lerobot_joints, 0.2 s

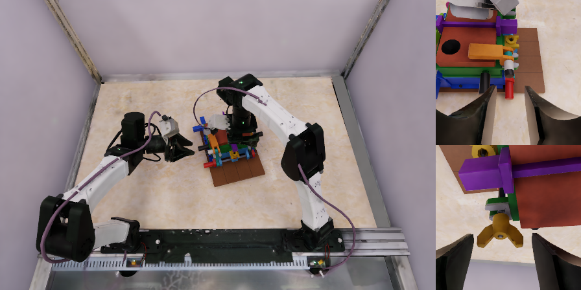R joints 36 122 120 -91 0 -60, 327 -108 145, -5 -1 -100, 100 9 -5, 66. L joints -13 71 41 0 60 25, 270 96 180, 22 -94 -25, -97 -24 6, 32. Camera -159 -17 945, 49 3 -87, 0 -100 -3
{"right_j1.pos": 36.0, "right_j2.pos": 121.8, "right_j3.pos": 119.9, "right_j4.pos": -90.7, "right_j5.pos": 0.5, "right_j6.pos": -59.7, "right_grip.pos": 77, "left_j1.pos": -13.2, "left_j2.pos": 71.3, "left_j3.pos": 40.9, "left_j4.pos": -0.4, "left_j5.pos": 60.3, "left_j6.pos": 24.5, "left_grip.pos": 38}

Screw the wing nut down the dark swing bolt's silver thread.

{"right_j1.pos": 35.9, "right_j2.pos": 122.4, "right_j3.pos": 121.5, "right_j4.pos": -91.5, "right_j5.pos": 0.5, "right_j6.pos": -59.2, "right_grip.pos": 31, "left_j1.pos": -13.2, "left_j2.pos": 71.3, "left_j3.pos": 40.9, "left_j4.pos": -0.4, "left_j5.pos": 60.3, "left_j6.pos": 24.5, "left_grip.pos": 38}
